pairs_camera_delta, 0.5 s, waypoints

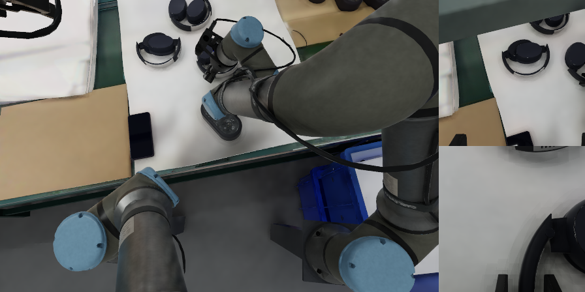R -39 -271 878, -38 2 93, 44 -88 20, 31. L -321 -228 407, 9 -23 97, 99 7 -8, 88. Camera 799, -4 -28 -96

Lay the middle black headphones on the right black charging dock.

R: position x=-1 y=+0 z=+1 rotation rx=+0.5 ry=+0.2 rz=-0.5 grip=-31
